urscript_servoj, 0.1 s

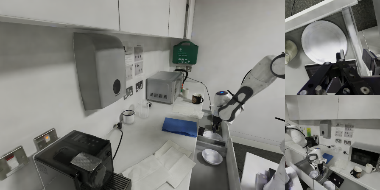R joints -29 8 -6 -146 -23 160 -10, 385 -285 -49, 0 -20 -98, 5 98 -20, 38. Camera 223 785 601, 61 -71 -36, -76 -65 -1
servoj([-0.5014, 0.1411, -0.1110, -2.5568, -0.3970, 2.7847, -0.1761])
rq_move(144)

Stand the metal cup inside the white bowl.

servoj([-0.6398, 0.3844, -0.0765, -2.2411, -0.1407, 2.6693, -0.3686])
rq_move(145)
